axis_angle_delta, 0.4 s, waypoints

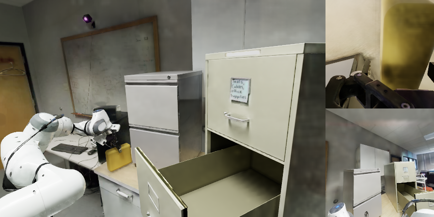R 648 414 140, 30 -7 -95, 24 97 1, 83. Camera -165 -571 738, 80 55 -24, 56 -83 -5

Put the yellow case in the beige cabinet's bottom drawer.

position: 1.0 0.3 -1.0; rotation: -0.70 0.00 0.71 0.7; gripper: 8.3
